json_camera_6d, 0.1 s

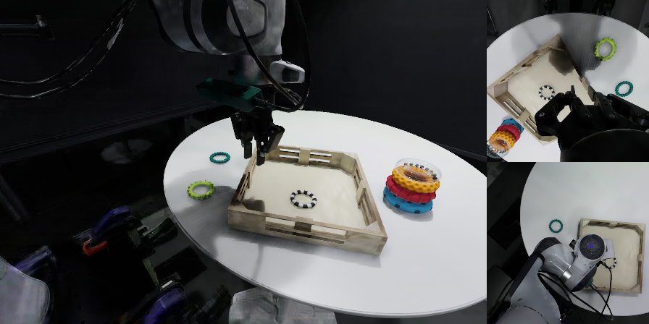R 23 -13 529, -2 86 51, -69 -38 62, 38. Camera 361, 0 -85 -52
{"arm": {"position": [0.023, -0.013, 0.529], "rotation": [-0.723, 0.340, -0.601, -0.690, -0.375, 0.619], "gripper": 0.038}}

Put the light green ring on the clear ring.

{"arm": {"position": [-0.019, -0.014, 0.528], "rotation": [-0.729, 0.350, -0.589, -0.685, -0.378, 0.623], "gripper": 0.038}}
